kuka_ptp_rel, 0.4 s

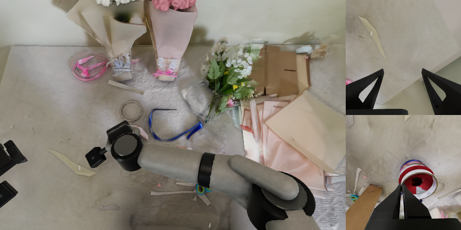R joints -58 4 -78 -83 -19 41 -73, 419 105 78, -1 -1 -100, 86 52 -1, 4. L joints -55 82 -64 -89 -31 -45 -51, 352 421 136, 0 1 -100, -67 75 1, 88. Camera 265 -4 764, 35 -4 -93, -3 -100 3

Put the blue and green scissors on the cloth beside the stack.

R: PTP_REL {A1 0.14, A2 -0.27, A3 0.12, A4 0.75, A5 0.12, A6 -0.73, A7 -0.33}
R: GRIP(27.7)
L: GRIP(89.6)
